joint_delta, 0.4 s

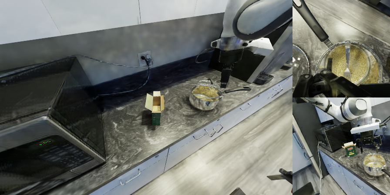R joints -4 22 -1 -105 -10 117 -27, 587 -87 189, -19 -14 -97, -44 90 -4, 88. Camera 405 431 484, 68 -29 -67, -46 -88 -8

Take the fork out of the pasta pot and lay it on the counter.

R491581505571510492462500
